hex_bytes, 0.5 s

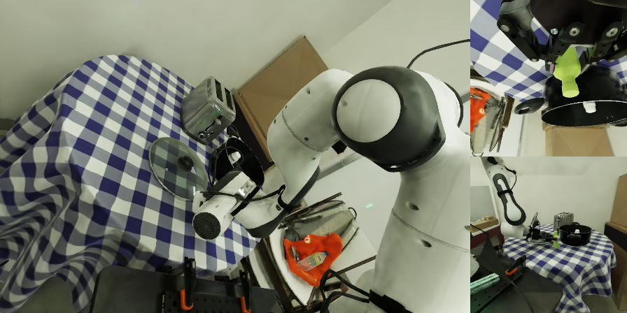R 506 483 593, 56 28 78, -81 0 58, 41. Camera 553, 48 45 75, 68 -73 0

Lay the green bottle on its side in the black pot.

58680174C8008007F9FC5
